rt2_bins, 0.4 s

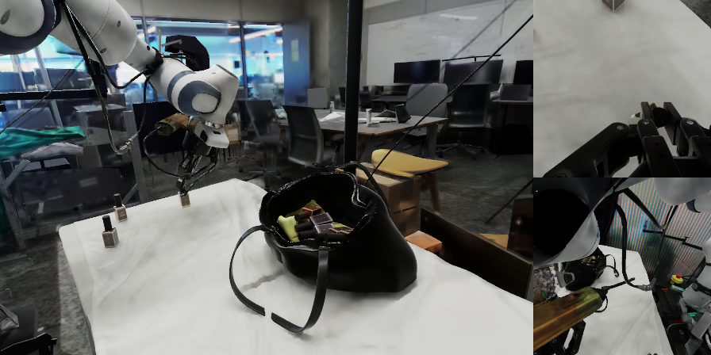R 576 394 102, -35 33 -88, 64 76 3, 17. Camera 317 -473 397, 51 80 -32, 83 -55 -4

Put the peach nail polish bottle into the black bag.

0 118 90 163 120 108 144 255
